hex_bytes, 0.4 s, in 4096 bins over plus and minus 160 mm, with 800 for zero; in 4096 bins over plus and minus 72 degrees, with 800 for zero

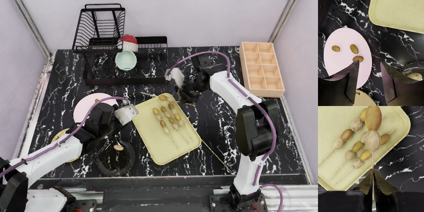R 86 830 540, -58 79 17, 27 -1 96, 2. L -183 841 457, 30 63 71, 60 45 -66, 37. Camera 956, -1 85 53, 100 1 0

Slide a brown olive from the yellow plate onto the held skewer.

7F87FB7FB8068037FAFFF4305496F990F6F4462915
